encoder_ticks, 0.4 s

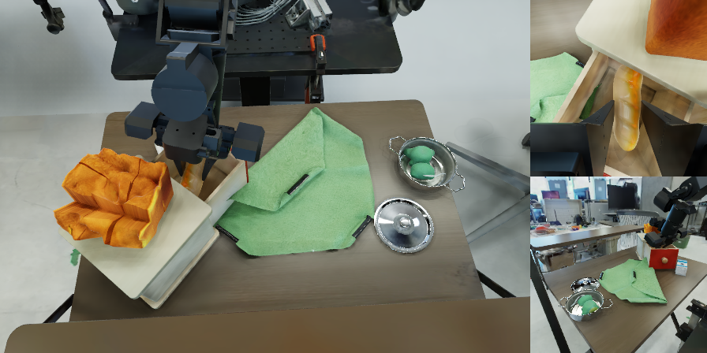R joints -5 129 96 -31 7 1, 524 -72 83, 42 -17 -89, -17 -98 11, 26. Camera 776 36 563, -45 0 -89, 0 100 0
1987,3518,3145,1692,2133,2063,26

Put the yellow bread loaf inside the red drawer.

1999,3529,3130,1724,2173,2237,16
